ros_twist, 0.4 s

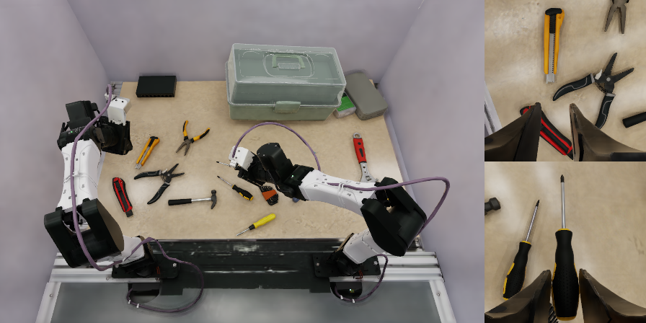R 280 -8 113, 47 65 -59, 88 -37 30, 27. L 338 377 185, 62 -17 -77, -26 -96 0, 30. Camera -161 15 972, 48 -1 -88, -1 -100 0

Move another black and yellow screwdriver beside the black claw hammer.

right_twist: {linear: {x: -0.099, y: 0.059, z: -0.029}, angular: {x: 0.02, y: 0.01, z: 0.30}}
right_gripper: {position: 0.000}
left_twist: {linear: {x: 0.000, y: 0.000, z: 0.000}, angular: {x: 0.00, y: 0.00, z: 0.00}}
left_gripper: {position: 0.030}
